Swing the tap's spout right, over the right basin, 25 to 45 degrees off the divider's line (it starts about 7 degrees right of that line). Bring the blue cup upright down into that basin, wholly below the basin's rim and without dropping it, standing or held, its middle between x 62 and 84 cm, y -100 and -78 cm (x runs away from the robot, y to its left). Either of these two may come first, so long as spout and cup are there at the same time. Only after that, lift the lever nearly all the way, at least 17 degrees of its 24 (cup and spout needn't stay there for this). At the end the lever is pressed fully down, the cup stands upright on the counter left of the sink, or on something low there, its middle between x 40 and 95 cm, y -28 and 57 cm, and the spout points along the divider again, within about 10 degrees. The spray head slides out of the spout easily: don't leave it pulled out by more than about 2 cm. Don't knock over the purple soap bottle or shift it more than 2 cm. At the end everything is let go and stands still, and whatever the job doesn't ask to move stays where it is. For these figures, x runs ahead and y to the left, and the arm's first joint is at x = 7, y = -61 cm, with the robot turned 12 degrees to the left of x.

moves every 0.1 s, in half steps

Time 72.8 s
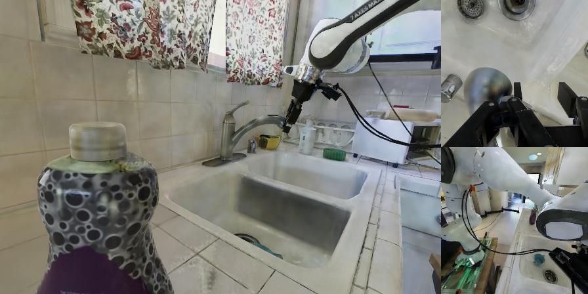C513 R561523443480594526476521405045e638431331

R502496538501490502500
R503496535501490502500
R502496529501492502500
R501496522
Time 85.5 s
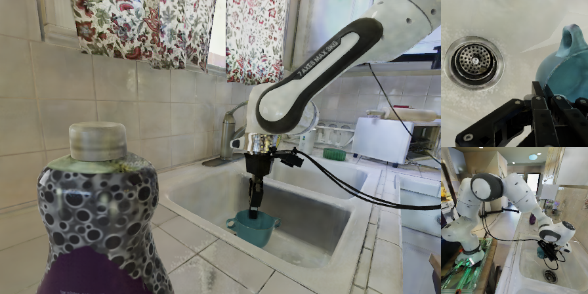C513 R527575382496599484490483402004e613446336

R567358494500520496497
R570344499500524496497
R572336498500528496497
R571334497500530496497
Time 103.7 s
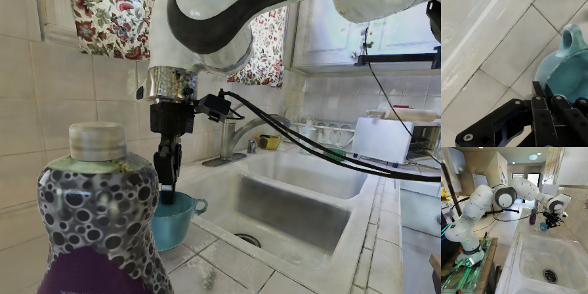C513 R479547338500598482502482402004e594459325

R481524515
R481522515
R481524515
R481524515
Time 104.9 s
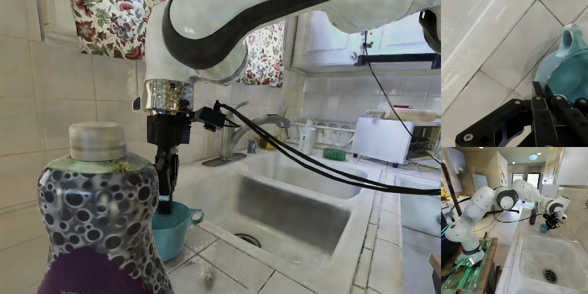C513 R477551339501599483502483401004e592462325

R488510511
R491510509
R495510507
R498510505
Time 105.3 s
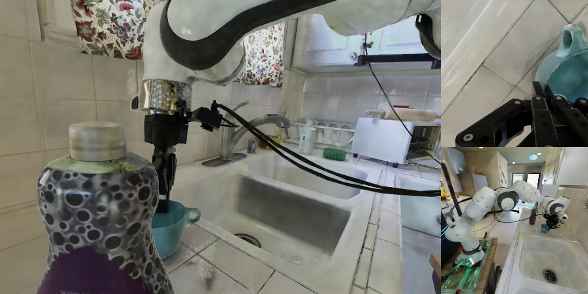C513 R476551340500599484501484401004e592463326

R502510504
R504510503
R504510503
R505508502
R505508502499498498540
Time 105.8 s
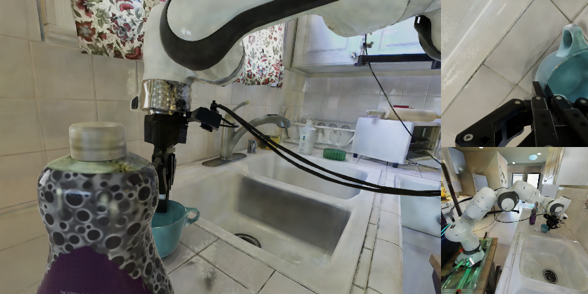C513 R476551340500599484501484401004e592463326

R505506502499498498540
R504502503499498498538
R503490501500498500529
R499458503501498502520
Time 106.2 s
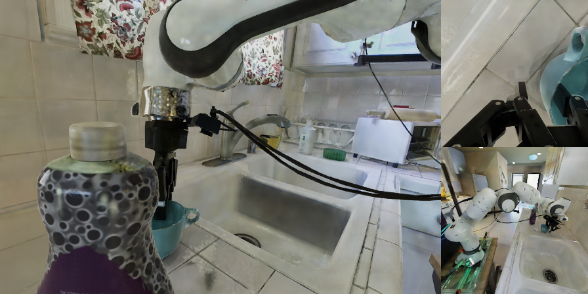C513 R476554341501599484501484401040e591465326

R500432504501498502510
R506394515
R517364523502496499500
R537356548507490501500
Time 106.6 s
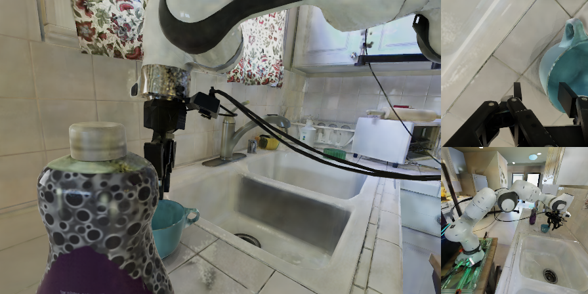C513 R474545343499599485501485401046e591464327

R554362568514484504500
R568392577517478507500
R579420576519476506500
R585442570521476505500
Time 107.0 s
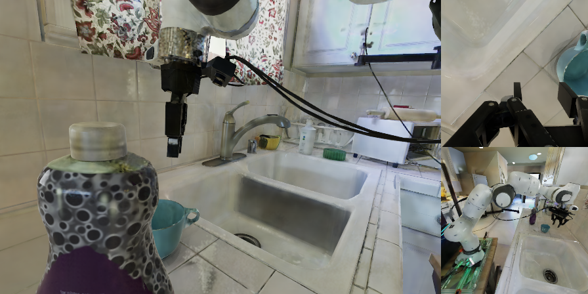C513 R479528357495600493508494401046e598456328

R570462547515480503500
R570464547516480505500
R572462550517478507500
R577458564520476508500
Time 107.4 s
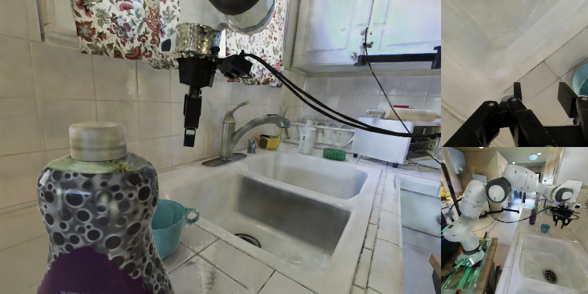C513 R485524366492600501516502401046e604449328

R572462550517480507500
R573458552517480507500
R574458554518480509500
R578456563520478508500
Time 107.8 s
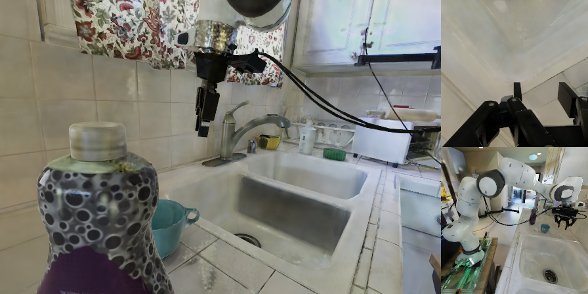C513 R490520374489599508523510403046e610444328

R571462548516482505500
R574460549517482507500
R573460552518480509500
R577458561521478509500
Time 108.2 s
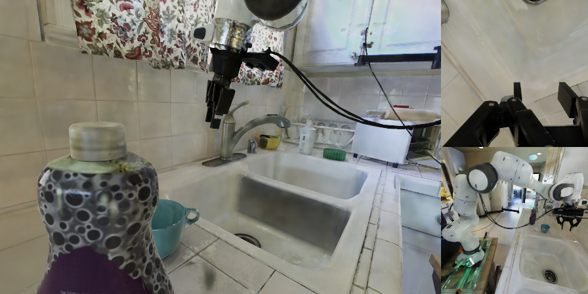C513 R496515385483597517531521407046e617439327

R570464547515482508500
R574462549515482508500
R574462554517480507500
R576458562520478508500
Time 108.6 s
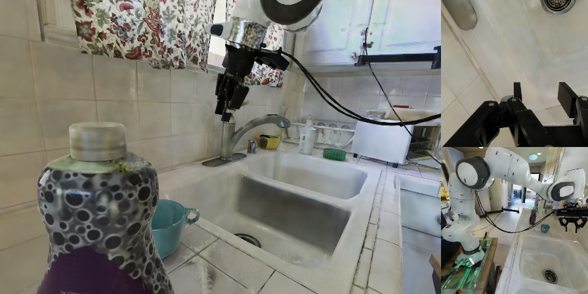C513 R502511395478595523537530412046e623435326

R566466549517482507500
R567466550517482507500
R568466555518480509500
R570462565521478509500
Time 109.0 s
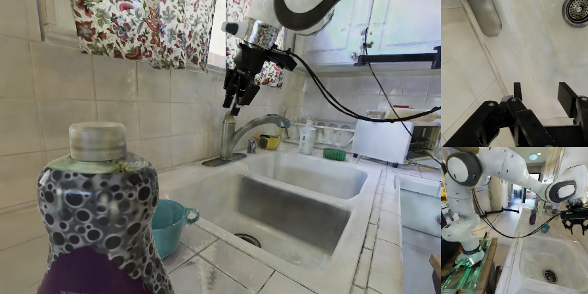C513 R508507405472592529543539418046e628433325

R565468549515484508500
R566468551515484508500
R562468553516482509500
R562464562519478510500
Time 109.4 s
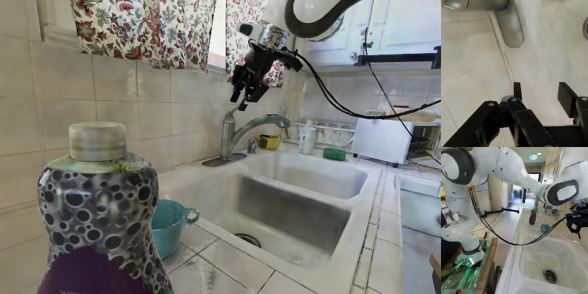C513 R514503416467587535547548426046e631432325

R556472545514484509500
R558472549512484510500
R555470552513482511500
R558466562515480512500
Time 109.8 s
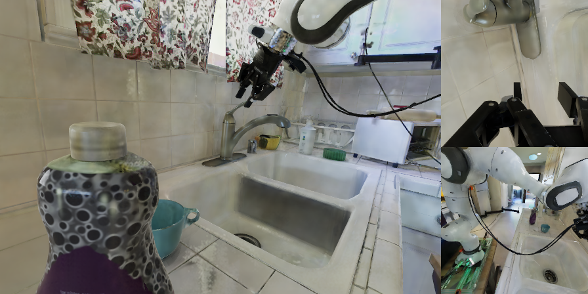C513 R518501425461584539551554433046e634431326

R553472549512484510500
R553472553514484509500
R549472549515484510500
R545472551515484510500
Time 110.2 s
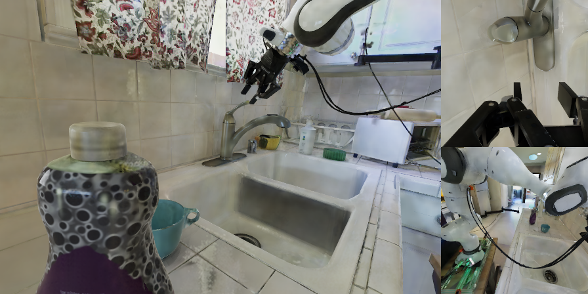C513 R523498435455579542554561442046e635431328

R544476549514486509500
R537482535511490508500
R530484527508490507500
R525486521508492507500
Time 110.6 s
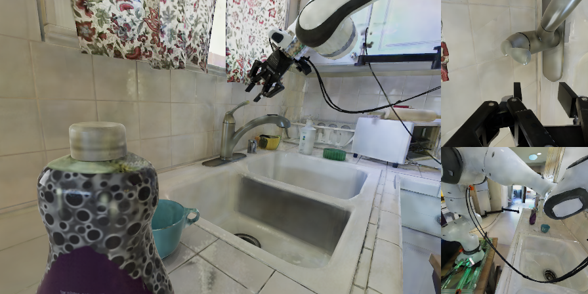C513 R527495443451575544555566448046e636431329

R521486518506492508500
R520488517506494506500
R519488515506494506500
R517486516506494506500
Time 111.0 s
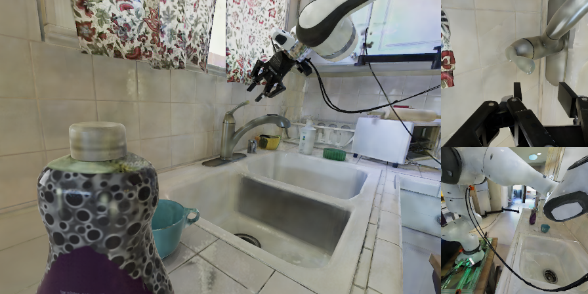C513 R529495446448573544556568452046e636431330

R517486516506494506500
R517486516506496506500
R513486511503498505500
R510486506
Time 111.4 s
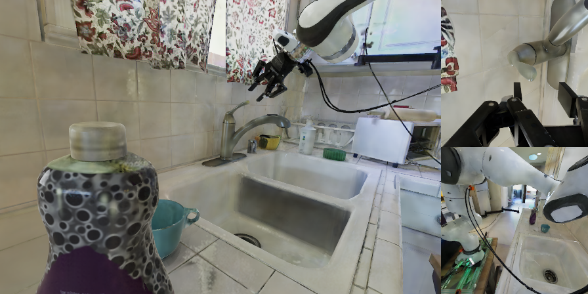C513 R530494448447572545556569454046e636432330

R508486502
R505486502
R507488501
R507488501
R507488501
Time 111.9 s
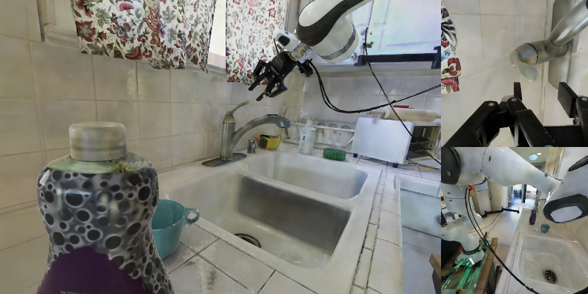C513 R530494449446571545555570455046e636432330

R506490499
R505492497
R503494494
R503498494
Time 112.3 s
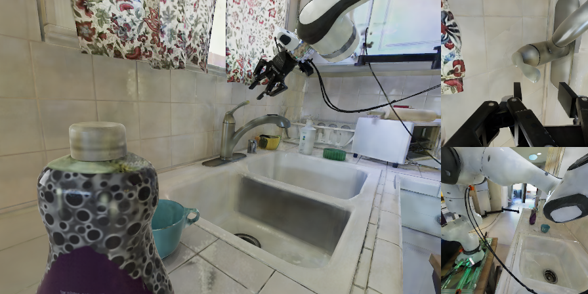C513 R531493449445571545555571455046e637431330

R503500494
R504502495
R504504495
R504506495
R504504495
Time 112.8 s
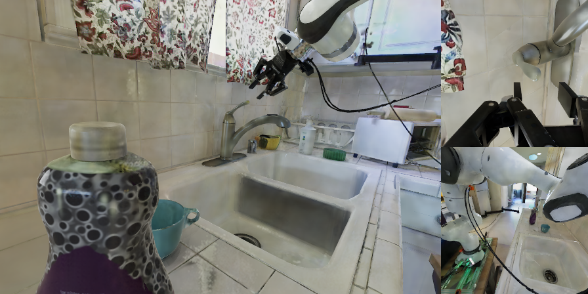C513 R531493449445571545555571455046e637431330

R503504496
R504500498
hold
hold
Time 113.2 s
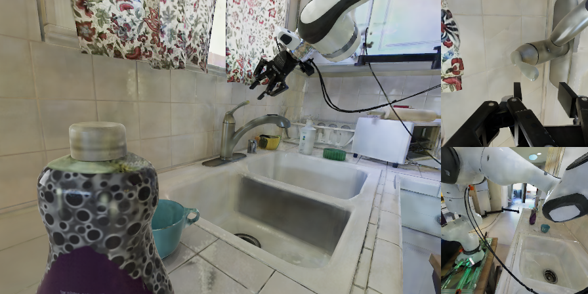C513 R531493448445571545555571455046e637431330

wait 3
R489516513
R478530523
R465548537
R452560550
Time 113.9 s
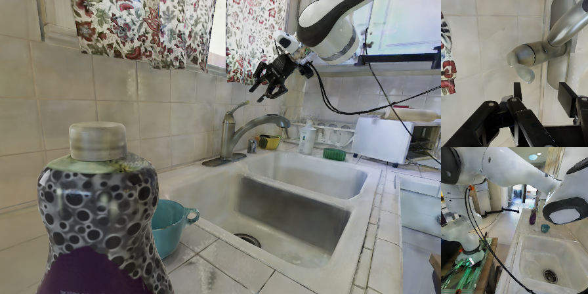C513 R531496449446572544555570454046e636432331

R453546548
R448526552504498503479
R444504552504498503479
R442480553504498503483
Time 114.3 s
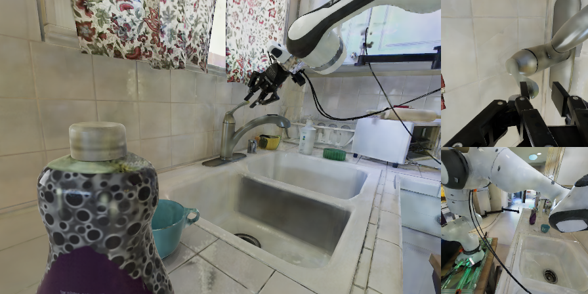C513 R526501454446571544555570454028e632435336

R440470552504498503493
R446474544
R453480539
R455486535
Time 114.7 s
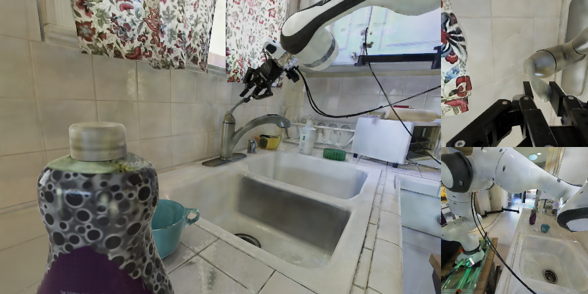C513 R522497457444570544555571456024e630438339

R459488533
R461490532
R461492530
R467494527
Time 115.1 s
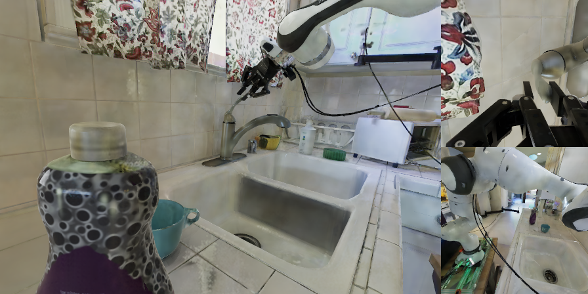C513 R520496459444570544555571456024e628439341

R471498522
R475500518
R477500517
R479500516
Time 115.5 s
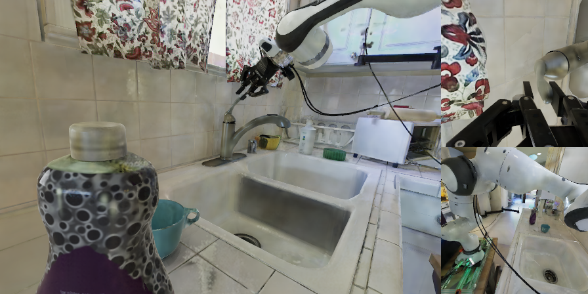C513 R519495460444570544555571456024e627440342

R479500516
R481500515
R485498510
R492496506
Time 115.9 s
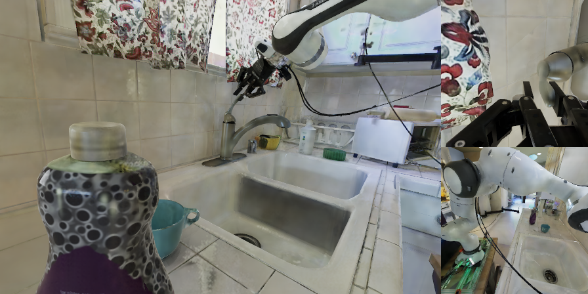C513 R516496462445571544555571455024e625442343

R497492504
R501492502
R502494499
R504494498
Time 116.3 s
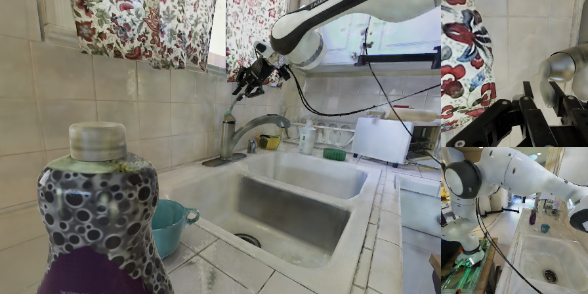C513 R516496462445571544555571455025e625442344

R504494498
R504494498
R504494498
R504494498
R504494498
R504494498
R504494498
R504494498
R513502491
R523514483
R533528473
R542540464
